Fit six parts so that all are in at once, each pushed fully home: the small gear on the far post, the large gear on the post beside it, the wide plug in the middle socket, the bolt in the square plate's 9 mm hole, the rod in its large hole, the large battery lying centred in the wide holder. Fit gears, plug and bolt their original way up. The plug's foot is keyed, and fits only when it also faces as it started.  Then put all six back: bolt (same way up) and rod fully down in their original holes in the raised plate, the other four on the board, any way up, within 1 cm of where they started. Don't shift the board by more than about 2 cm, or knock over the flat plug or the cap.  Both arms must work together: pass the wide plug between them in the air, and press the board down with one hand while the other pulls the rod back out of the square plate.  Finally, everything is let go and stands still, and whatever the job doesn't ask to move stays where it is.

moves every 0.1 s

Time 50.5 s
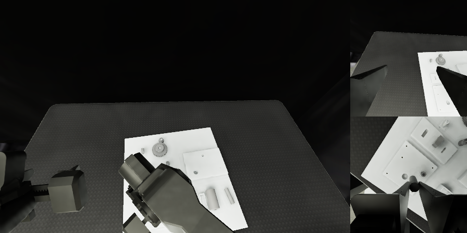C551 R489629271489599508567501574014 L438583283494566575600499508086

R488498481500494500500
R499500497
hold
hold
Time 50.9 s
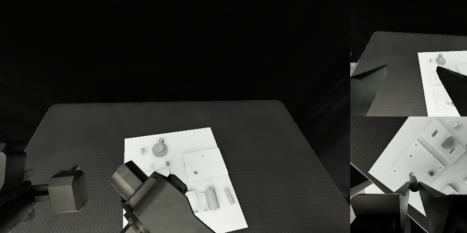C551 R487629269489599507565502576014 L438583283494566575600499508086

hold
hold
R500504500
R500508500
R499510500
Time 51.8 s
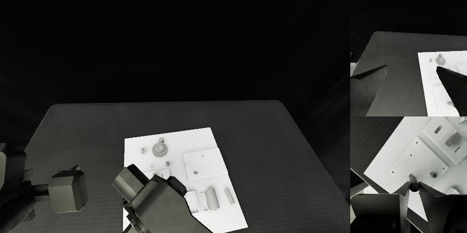C551 R488633269489599508565501576014 L438583283494566575600499508086

R500506499
R500506500
R500505501
R500504500
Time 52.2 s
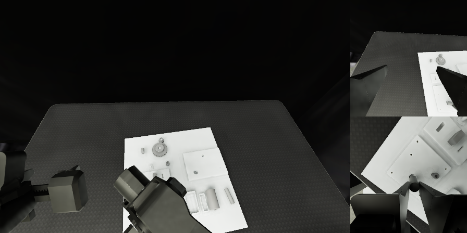C551 R488636269489599508565501576014 L438583283494566575600499508086

R500505500
R500505500
R500505500
R500505500
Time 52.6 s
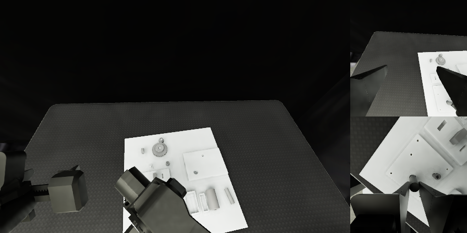C551 R488637269489599508565501576014 L438583283494566575600499508086

R500505500
R499506500
R499506500
R499504500
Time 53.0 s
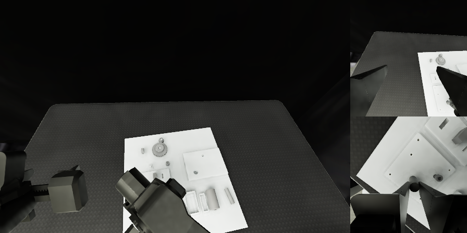C551 R487639269489599508565501576014 L438583283494566575600499508086

R500502500
hold
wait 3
R500500500500500500516
R500499500501500500516
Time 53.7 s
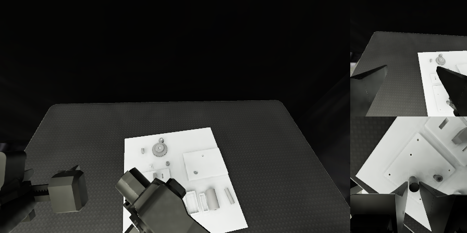C551 R487639269489599508565501576019 L438583283494566575600499508086

R500500499500500500510
R500498500
R500491500
R500486500
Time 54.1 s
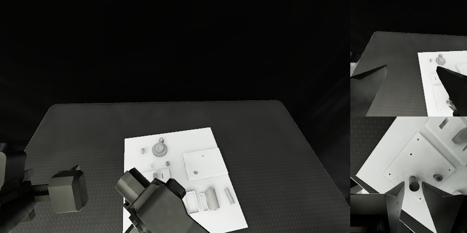C551 R488638269490599508565501576030 L438583283494566575600499508086

R500483500
R500486500
R500488500501500500540
R500487500501500500540
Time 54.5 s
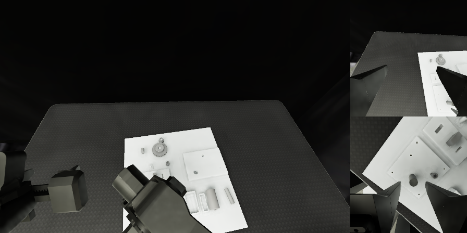C551 R487634269489599508565501576043 L438583283494566575600499508086

R500491501500500501530
R500495501500500501509
hold
hold
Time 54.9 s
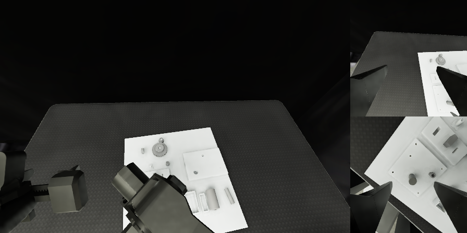C551 R488632269489599508565501576073 L438583283494566575600499508086

hold
R501499500
R505499502500497499500
R510500505501495499500
R514500508501492499500
R519501509500490498500
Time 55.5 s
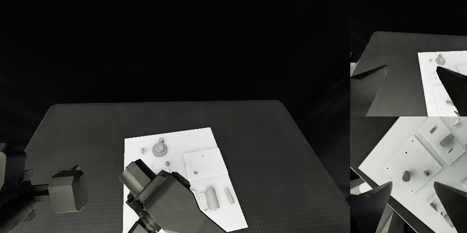C551 R492632271490599508559500581073 L438583283494566575600499508086

R523501511500488498500
R526502510500487497500
R529502510500485498500
R531502510500484498500
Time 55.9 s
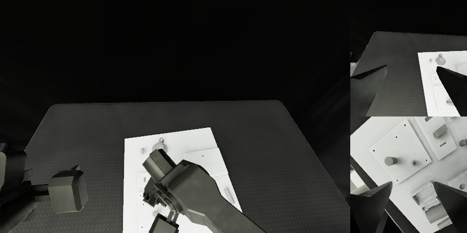C551 R503633275491600505542499591073 L438583283494566575600499508086

R532502509500484498500
R533502508500484498500
R532502506500483498500
R532502505500483499500
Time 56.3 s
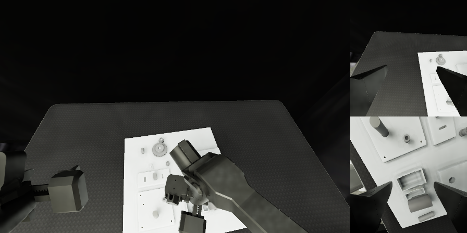C551 R514633278493600503523499597073 L438583283494566575600499508086

R531502504500484499500
R528502502499485499500
R526502501499486499500
R523502500500487500500
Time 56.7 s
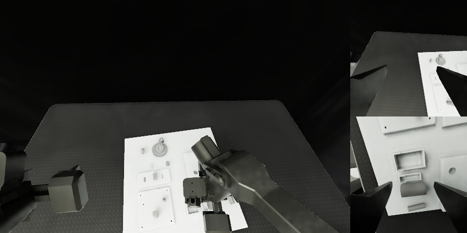C551 R527634279493600499500501600073 L438583283494566575600499508086

R520502500500489500500
R516501500500491500500
R512500500500493500500
R507500499500496500500
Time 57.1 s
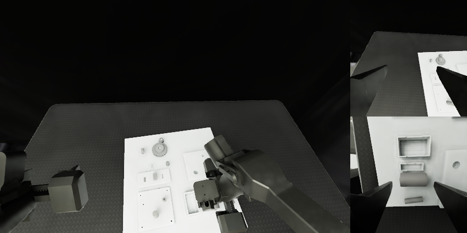C551 R533635279493600498488501599073 L438583283494566575600499508086

R503500499
hold
hold
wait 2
R500505501
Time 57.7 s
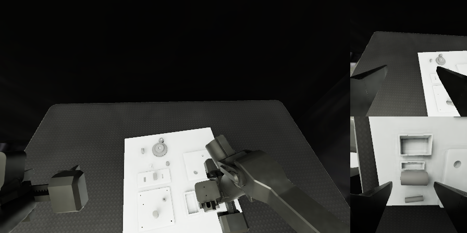C551 R533635279493600498487501599073 L438583283494566575600499508086

R500510501
R500511502
R500510501501500500500
R500509501
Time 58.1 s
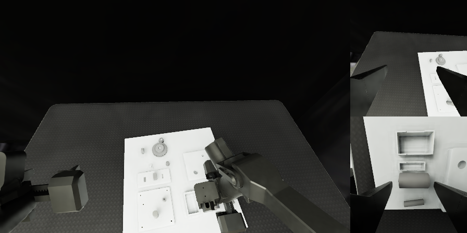C551 R533639279492600499488500599073 L438583283494566575600499508086

R500509501
R501506502
R501504501
hold
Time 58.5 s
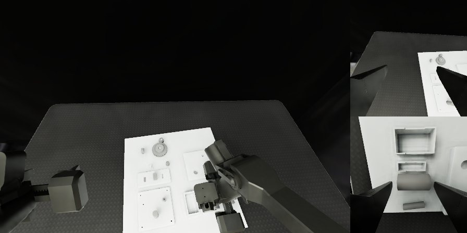C551 R534641279492600499488500599073 L438583283494566575600499508086

R500500500501500500477
R500500500501500500477
R500500500500500500489
R500500500500500500495
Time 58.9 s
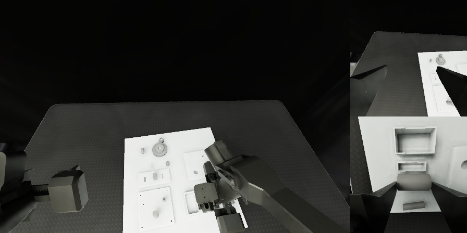C551 R534641279492600500488499599056 L438583283494566575600499508086

R499500500500500500495
R500500500500500500495
R500496500500500500505
R500493500
R500488500
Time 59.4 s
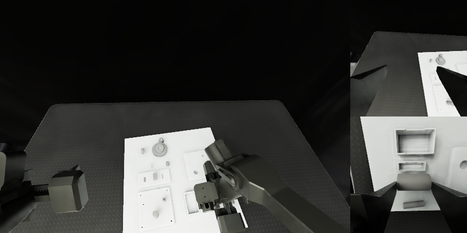C551 R534640279493600499488500599056 L438583283494566575600499508086

R500486500
R500485500
R500492500
R500497500
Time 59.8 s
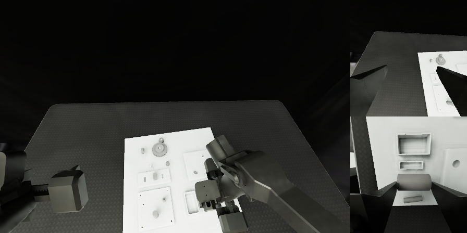C551 R534635279492600499488500599056 L438583283494566575600499508086

hold
hold
R482497499500499500500
R448493492500498501500
R438492487499497501500
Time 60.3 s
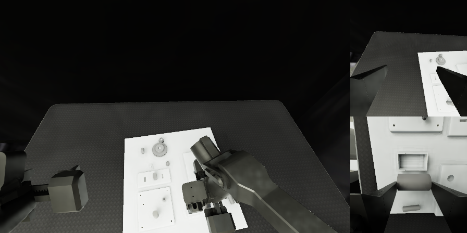C551 R525634279492600500486499599056 L438583283494566575600499508086

R465496492
R493499499
hold
hold
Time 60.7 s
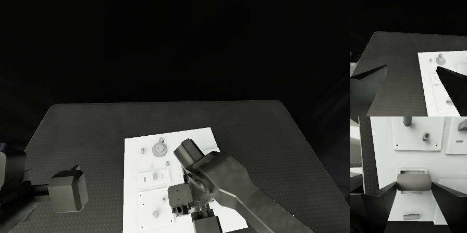C551 R516633277492600498485500599056 L438583283494566575600499508086

hold
hold
R500503501
R500507501
R501509501500500499500
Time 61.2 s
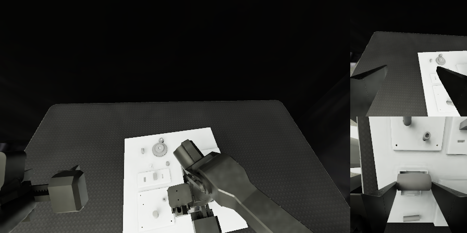C551 R516634277492600499485500599056 L438583283494566575600499508086

R500506500
R500504500
R500505500
R500505500
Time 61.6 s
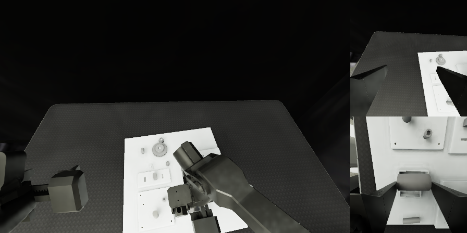C551 R516636277493600499485500599056 L438583283494566575600499508086

R500505500
R500505500
R500506500
R500505500
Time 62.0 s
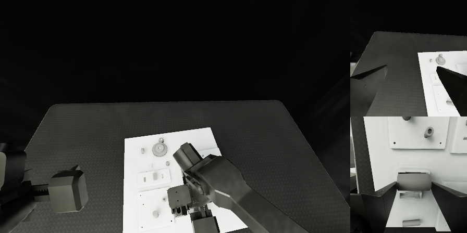C551 R516638277493600499485500599056 L438583283494566575600499508086

R500505500
R500505500
R500505500
R500505500
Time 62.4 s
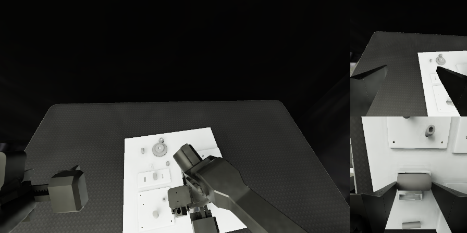C551 R516639277493600499485500599056 L438583283494566575600499508086

R500505500
R499507499
R500507500
R500506499
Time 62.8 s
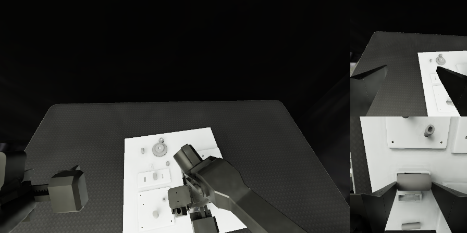C551 R516641277492600499485499599056 L438583283494566575600499508086

R500506500
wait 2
R500502499
hold
R500500499500500500518
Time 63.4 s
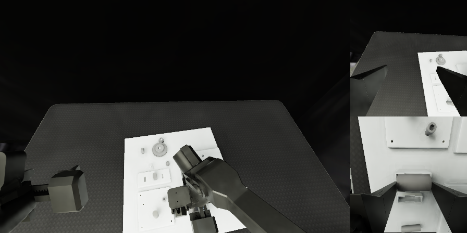C551 R516641277492600499485500599059 L438583283494566575600499508086

R500499499500500500518
R501500499500500500511
R500498501
R499493500
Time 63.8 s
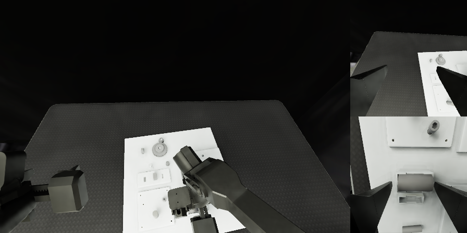C551 R516642277493600499485500599074 L438583283494566575600499508086

R499486500
R500483501
R500487501
R500488501501500500460
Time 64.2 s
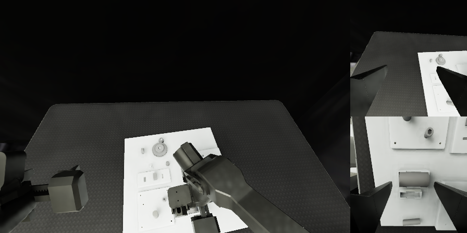C551 R516637277493600499485500599067 L438583283494566575600499508086

R499487500501500500460
R500490500500500500467
R500496500500500500488
R499498501501500501506
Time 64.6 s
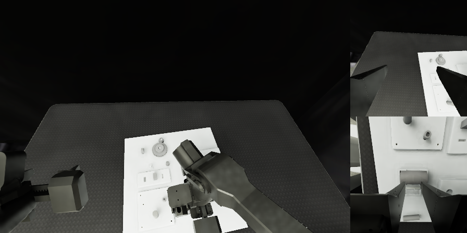C551 R516634277493600499485500599027 L438583283494566575600499508086

hold
hold
hold
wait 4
R500500503500502500500
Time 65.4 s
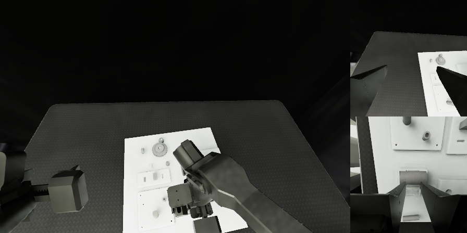C551 R516634277493600499485500599025 L438583283494566575600499508086

R500501509501506500500
R499501517502511501500
R500502526503517502500
R500502534504522503500
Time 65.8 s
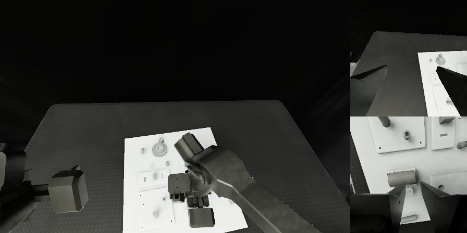C551 R516634285491599504503496600025 L438583283494566575600499508086

R501503540504527504500
R503504544504530506500
R505504548505532507500
R508504550505533507500
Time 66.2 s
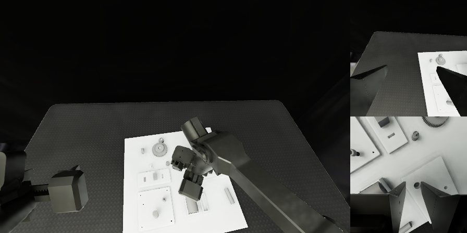C551 R517636301488598514539492592025 L438583283494566575600499508086

R510504550505533508500
R512503550506533509500
R514504547505532509500
R515505544505530509500
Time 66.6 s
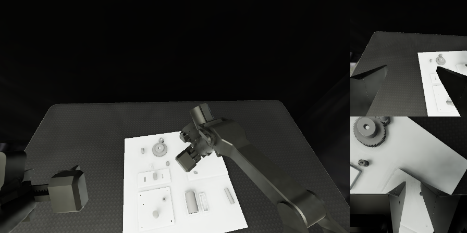C551 R523638322487595529580492560025 L438583283494566575600499508086

R515504539504527509500
R515503534504524509500
R512503527503519507500
R510502520502514505500
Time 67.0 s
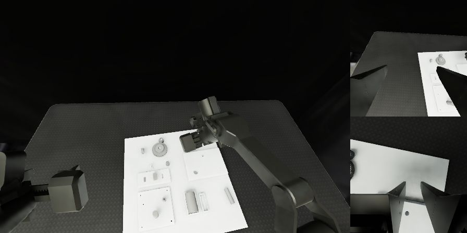C551 R528639335488592538595499532025 L438583283494566575600499508086

R506502511501508503500
R502501505501503502500
hold
hold
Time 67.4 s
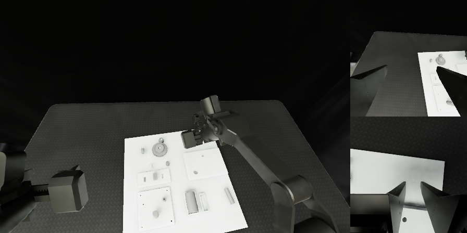C551 R530640337488591540596500528025 L438583283494566575600499508086

hold
hold
R500504499
R500508500
R499508500
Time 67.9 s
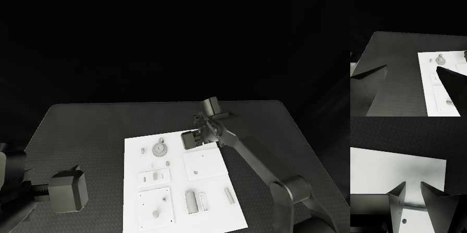C551 R530642337488591540596500528025 L438583283494566575600499508086

R500507500
R500507500
R500507500
R499506500
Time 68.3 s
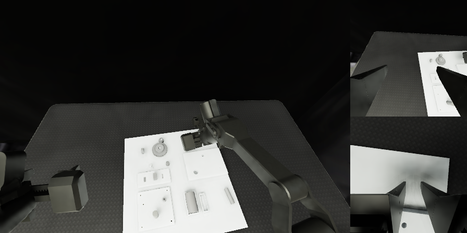C551 R530644337488591540596500528025 L438583283494566575600499508086

R499506500
R499505500
R500505500
R500505500
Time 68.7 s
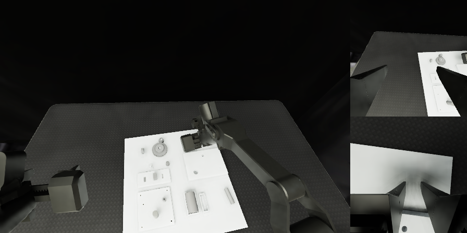C551 R529646337488591540596500528025 L438583283494566575600499508086

R500505500
R500505500
R500505500
R500505501
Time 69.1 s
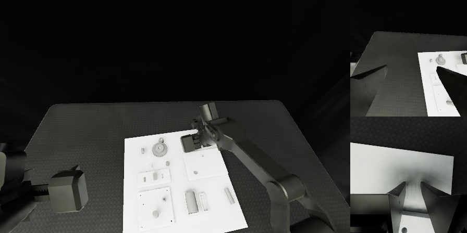C551 R529647337488591540596500528025 L438583283494566575600499508086

R500507500
R500508500
R499508499
R500506500
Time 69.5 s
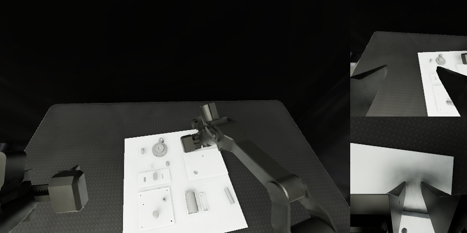C551 R529647337488590541596501528025 L438583283494566575600499508086

R500507500
R500507499
R501506499
R500507499
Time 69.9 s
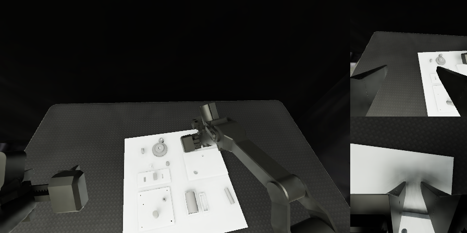C551 R529647337487590541596501528025 L438583283494566575600499508086

R500506499
R501507499
R500506499
R500506499
R500507499
R500507499
R500507499
R500507499
R500507499
R500506499 L507507502498502500500
R500507499 L526525507494509500500
R500507499 L551550509488517500500
R500507499 L571570503483522501500
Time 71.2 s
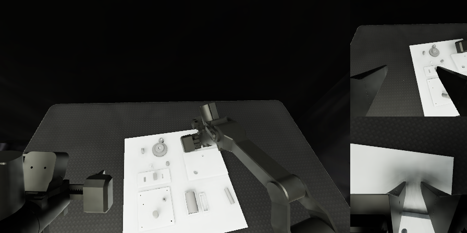C551 R529647337487590541596501528025 L452596285505574567600500493086

R500507499 L582580491481526503500
R500506499 L580581478481527505500
R500507499 L570574467483525506500
R500507499 L553558465487520506500
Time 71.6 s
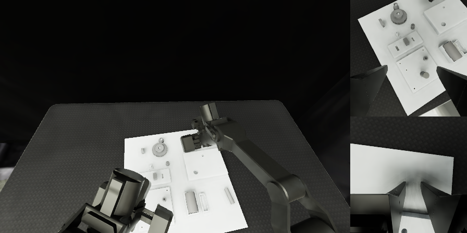C551 R529647337487590541596501528025 L482626274519589542591500458086

R500507499 L531536475492513504500
R500507499 L512515490497505502500
R500507499 L502503498
R500507499
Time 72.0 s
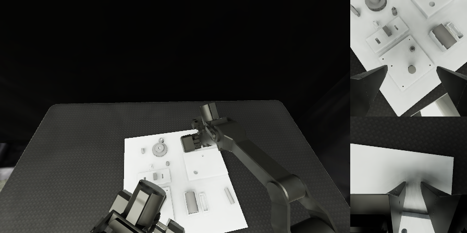C551 R529647337487590541596501528025 L487632270520591536587500451086

R500507499
R500507499
R500507499
R500506499
R500506499
R500507499
R500507499
R500507499
R500507499
R500506499
R500507499
R500507499
R500507499
R500506499
R500507499
R500507499 L500506500500500500460
R500506499 L500511500500500500460
R500507499 L500514500499500500460
R500507499 L500512500499500500479
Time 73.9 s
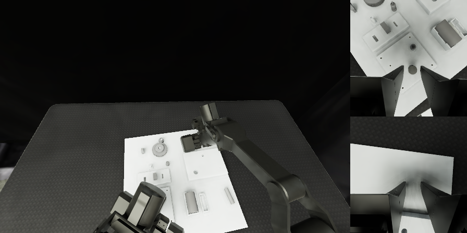C551 R529647337487590541596501528025 L487636270520591536587501451030

R500507499 L501510500
R500507499 L501509500
R500507499 L500505500
R500506499
